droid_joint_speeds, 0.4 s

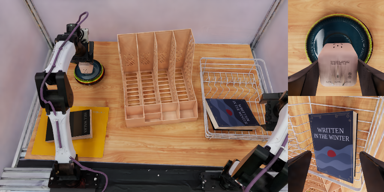R joints -38 69 64 -60 -2 55, 223 -441 181, 35 -24 -91, -93 2 -36, 84. L joints 2 132 121 -48 1 2, 540 325 104, 50 0 -87, 0 -100 0, 57. Camera -172 8 961, 52 2 -86, 2 -100 -1

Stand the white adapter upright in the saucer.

[0.00, 0.00, 0.00, 0.00, 0.00, 0.01, 0.00, 0.01, 0.03, -0.07, 0.10, 0.00, 0.00, 0.81]
